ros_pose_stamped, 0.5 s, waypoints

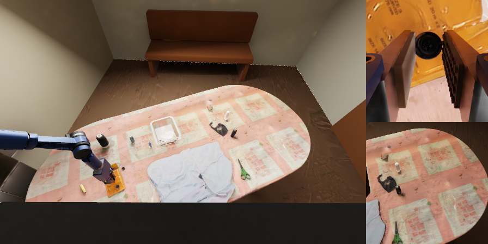R 327 -506 701, 78 1 -63, 2 -100 1, 75. L 309 399 39, 1 0 -100, 99 12 1, 19. Base. Camera 23 1 929, 61 1 -79, 0 -100 -1
right_pose: {position: {x: 0.3271, y: -0.5062, z: 0.7014}, orientation: {x: -0.902, y: -0.010, z: -0.432, w: 0.001}}
right_gripper: {position: 0.0751}
left_pose: {position: {x: 0.3095, y: 0.3992, z: 0.0391}, orientation: {x: 0.662, y: 0.750, z: 0.002, w: 0.003}}
left_gripper: {position: 0.0188}
base: {forward: 0.0000, left: 0.0000, turn_left: 0.000}

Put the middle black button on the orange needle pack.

right_pose: {position: {x: 0.3271, y: -0.5062, z: 0.7013}, orientation: {x: -0.902, y: -0.010, z: -0.432, w: 0.001}}
left_pose: {position: {x: 0.2974, y: 0.4131, z: 0.0251}, orientation: {x: 0.657, y: 0.754, z: 0.002, w: 0.001}}
left_gripper: {position: 0.0141}
base: {forward: 0.0000, left: 0.0000, turn_left: 0.002}
